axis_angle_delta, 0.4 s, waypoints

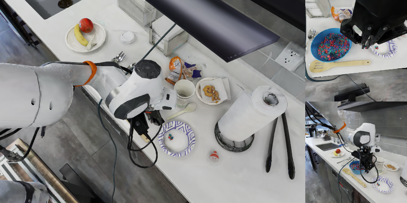R 535 -161 95, 0 -3 -100, -20 -98 3, 14. Camera 302 -369 876, 34 30 -89, 66 -75 0

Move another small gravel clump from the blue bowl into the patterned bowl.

position: 0.6 -10.8 -0.2; rotation: 0.88 0.06 0.46 2.2; gripper: 0.0
